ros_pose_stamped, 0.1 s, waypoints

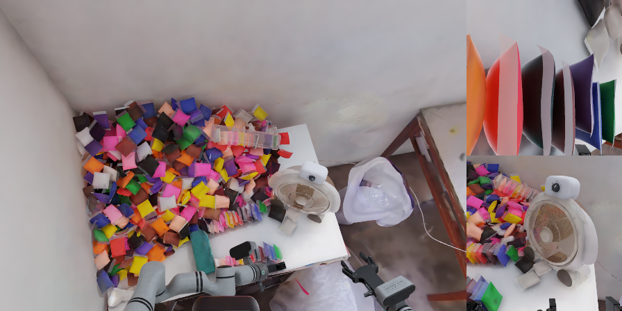R 236 -422 207, 77 30 -56, 37 -93 1, 64. L 251 -226 13, 20 -67 -71, 16 -70 70, 0. Camera 64 -21 1300, 45 -2 -89, -2 -100 1
right_pose: {position: {x: 0.2365, y: -0.4217, z: 0.2068}, orientation: {x: -0.868, y: -0.169, z: -0.459, w: 0.085}}
right_gripper: {position: 0.0642}
left_pose: {position: {x: 0.2511, y: -0.2257, z: 0.0133}, orientation: {x: 0.919, y: 0.112, z: 0.066, w: 0.374}}
left_gripper: {position: 0.0000}

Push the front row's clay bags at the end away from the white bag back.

left_pose: {position: {x: 0.2711, y: -0.2261, z: 0.0133}, orientation: {x: 0.919, y: 0.092, z: 0.086, w: 0.373}}
